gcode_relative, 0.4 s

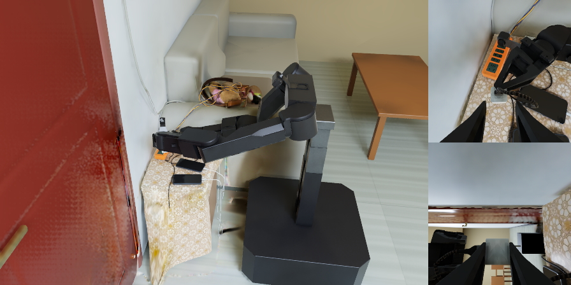R 630 -36 125, 56 83 0, 0 0 -100, 28. L 618 11 191, 20 -75 -64, -97 -25 -1, 35. Camera 162 1500 1239, 11 -82 -56, -99 -14 0

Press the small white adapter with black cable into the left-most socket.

T1 G91 G1 X-0.5 Y0.9 Z-1.1 A0.0 B0.0 C0.0 S13.9
T2 G91 G1 X-0.1 Y0.5 Z-0.8 A0.0 B0.0 C0.0 S35.4
